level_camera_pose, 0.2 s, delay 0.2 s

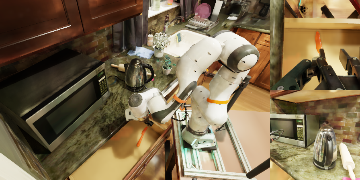R 68 845 584, 20 93 30, 76 4 -65, 33. Camera 843, 0 69 72, 100 0 0
R517711396520593530576504435033

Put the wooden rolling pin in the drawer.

R529692417520597516560501420088
